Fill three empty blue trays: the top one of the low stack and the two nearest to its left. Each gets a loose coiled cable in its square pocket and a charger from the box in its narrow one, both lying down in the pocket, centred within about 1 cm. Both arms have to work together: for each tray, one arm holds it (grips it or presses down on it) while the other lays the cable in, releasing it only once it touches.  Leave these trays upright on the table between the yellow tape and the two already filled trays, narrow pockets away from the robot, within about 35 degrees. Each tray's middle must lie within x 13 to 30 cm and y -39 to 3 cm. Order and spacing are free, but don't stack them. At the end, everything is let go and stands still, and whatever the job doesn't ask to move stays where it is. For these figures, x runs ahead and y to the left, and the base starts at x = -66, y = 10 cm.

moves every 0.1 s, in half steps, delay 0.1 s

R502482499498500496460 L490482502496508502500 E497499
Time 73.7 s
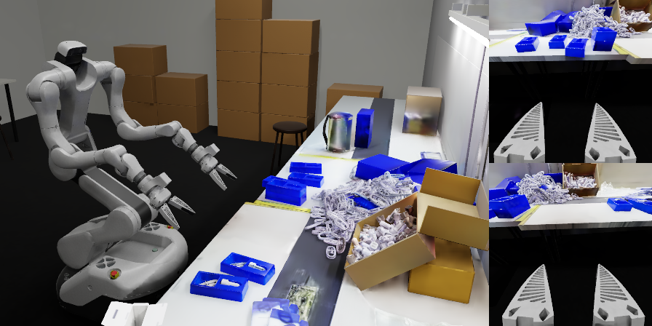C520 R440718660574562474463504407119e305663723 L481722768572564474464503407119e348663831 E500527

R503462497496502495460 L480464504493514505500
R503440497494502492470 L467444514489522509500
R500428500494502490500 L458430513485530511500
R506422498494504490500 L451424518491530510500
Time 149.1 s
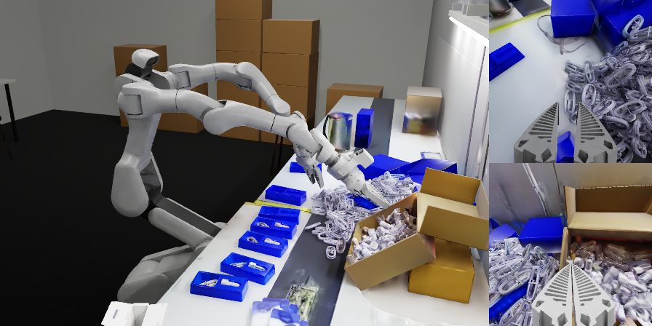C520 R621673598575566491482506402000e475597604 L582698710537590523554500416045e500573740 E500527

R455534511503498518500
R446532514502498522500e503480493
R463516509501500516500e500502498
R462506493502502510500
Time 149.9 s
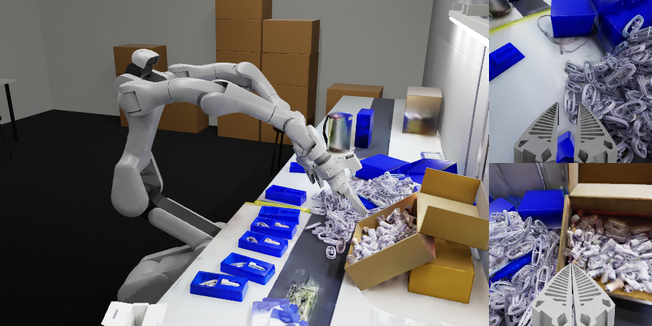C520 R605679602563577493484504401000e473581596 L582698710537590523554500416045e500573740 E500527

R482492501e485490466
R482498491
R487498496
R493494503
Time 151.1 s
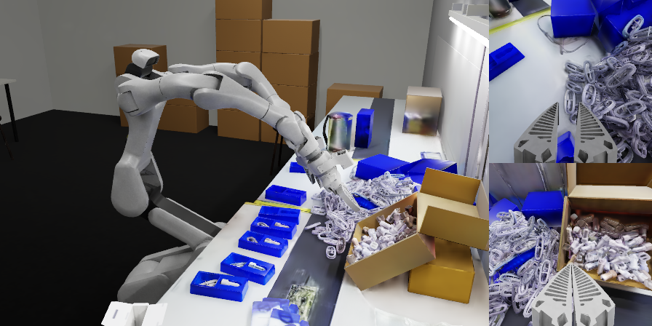C520 R600676601564577493483505402000e470576589 L582698710537590523554500416045e500573740 E500527

R498506502
R498506502
R500506502
R500506500
R498506500
R498508500
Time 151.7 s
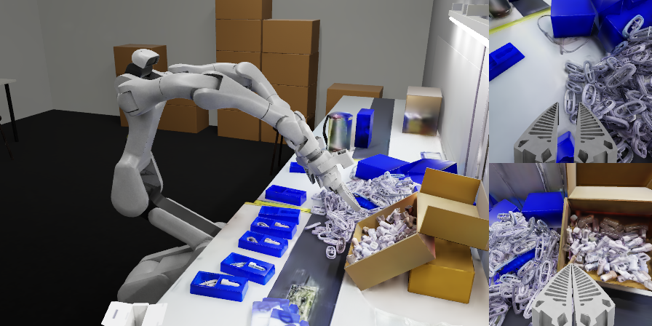C520 R600676601564577493483505402000e470576589 L582698710537590523554500416045e500573740 E500527

R498506500
R498506500
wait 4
R490502488500502500500 L496502491 B503501505
R477502476500504500500 L492502479500504500500 B506501511
R473494464500506498500 L489502474500506500500 B510501515
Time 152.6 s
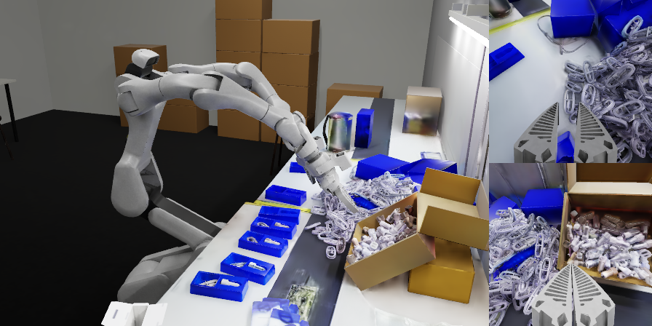C520 R596680601562578493482505402000e470576587 L581698709537590523554500416045e500573740 E500527

R479480463499506496500 L489502472500508500500 B512502518
R479480463499506496500 L491500471500506500500 B514503520
R480480463500508498500 L491498469500506500500 B515503520
R480480463500508498500 L491498469500506500500 B515504520
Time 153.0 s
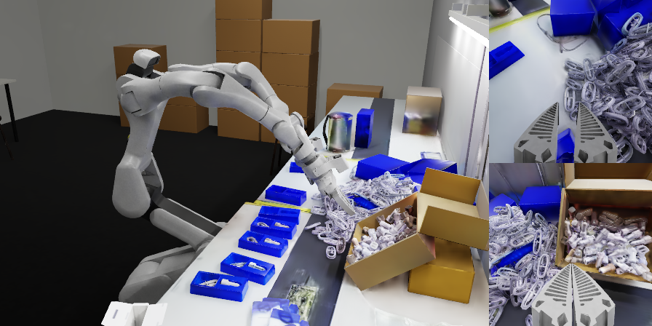C520 R596679600562578492482505402000e471572581 L580699709537590523553500415045e500573740 E500527

R479480465500506498500e475488465 L490498471500506500500 B516504520
R477482465501506496500e473490463 L492498471500506500500 B515504520
R477484465501508496500 L492498471500508500500 B515503520
R480484464500508498500 L491498471500508500500 B515503520
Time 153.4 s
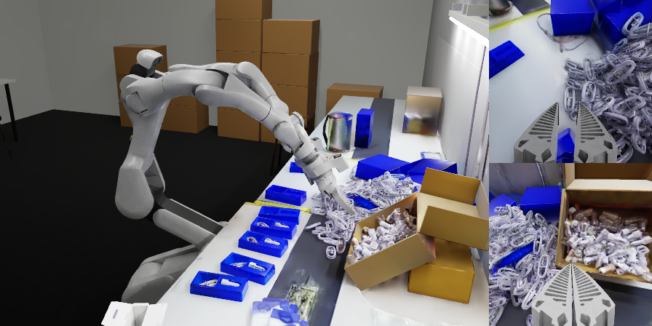C520 R595679600562578493482505402000e474570577 L580699709537590523553500415045e500573741 E500527

R480482466500506498500 L491498471500506500500 B515503520
R479482464500506498500 L493496471500506500500 B516503520
R479482464500506496500 L492496471500506500500 B516504520
R492482478 L495496480 B512503514
